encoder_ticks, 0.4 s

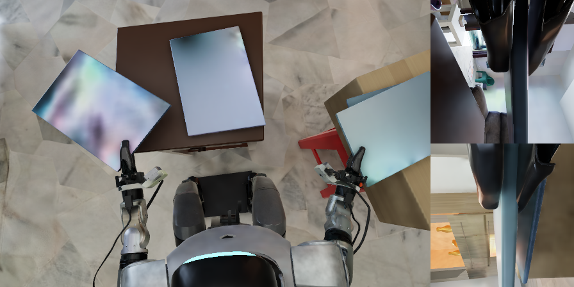R joints 19 -19 -11 31 -58 -7 -44, 187 -364 751, 88 -47 -2, -1 1 -100, 12. L joints 25 25 -4 -13 67 5 18, 262 225 833, 100 6 -1, 1 1 100, 12. Camera 148 -16 1570, 13 3 -99, -12 -99 -5
2265,1837,1922,2405,1387,1974,1552,12,2331,2329,1999,1895,2807,2106,2248,12

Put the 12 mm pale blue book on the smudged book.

2255,1827,1983,2318,1334,1901,1612,0,2331,2329,1999,1895,2807,2106,2248,0
